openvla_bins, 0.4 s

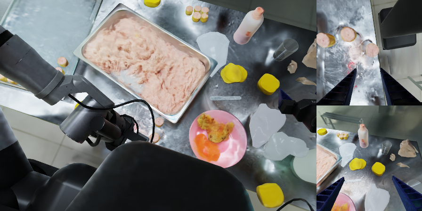R 404 -37 564, 5 -63 78, 100 7 -1, 103. L -107 121 719, 23 38 90, -45 86 -24, 52. Camera 807, 0 -28 -96

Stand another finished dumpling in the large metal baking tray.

128 128 128 128 128 128 255 134 136 133 128 129 130 128
